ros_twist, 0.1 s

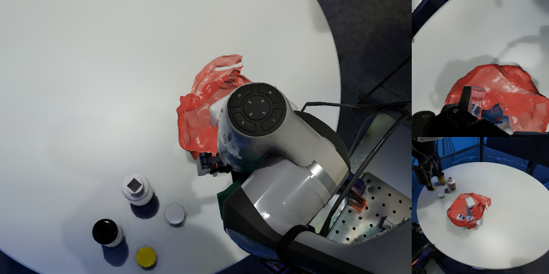R 375 1 202, 1 0 -100, 73 69 0, 88. Camera 314 199 1184, 14 -21 -97, -83 -56 0

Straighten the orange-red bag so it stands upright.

twist: {linear: {x: 0.000, y: 0.000, z: 0.000}, angular: {x: 0.00, y: 0.00, z: 0.00}}
gripper: {position: 0.088}
